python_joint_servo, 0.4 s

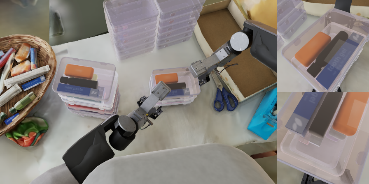R joints 61 49 -95 -59 19 -23 57, 419 -234 28, -8 50 -86, 94 32 10, 43. L joints -15 24 64 -99 -26 42 11, 351 -72 30, 46 -49 -74, -80 -59 -11, 48. Camera 105 34 897, 33 -6 -94, -19 -98 0
right.servo_j([1.056, 0.848, -1.660, -1.036, 0.330, -0.408, 0.997])
right.gripper.move(0.043)
left.servo_j([-0.257, 0.415, 1.120, -1.731, -0.455, 0.729, 0.192])
left.gripper.move(0.048)

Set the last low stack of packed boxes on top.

right.servo_j([1.105, 0.906, -1.641, -1.149, 0.357, -0.359, 1.040])
right.gripper.move(0.037)
left.servo_j([-0.262, 0.424, 1.090, -1.841, -0.487, 0.815, 0.203])
left.gripper.move(0.036)
